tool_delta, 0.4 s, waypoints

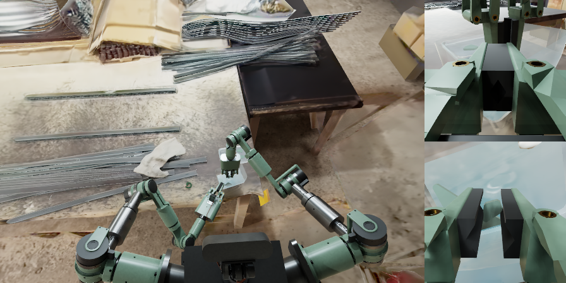R 65 1264 606, 1 100 -1, 100 -1 2, 13. L 17 1241 534, 46 12 88, 89 -1 -46, 0. Camera 1321, -2 84 55, 100 2 0

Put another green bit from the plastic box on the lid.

R509498477500500500494 L500500500
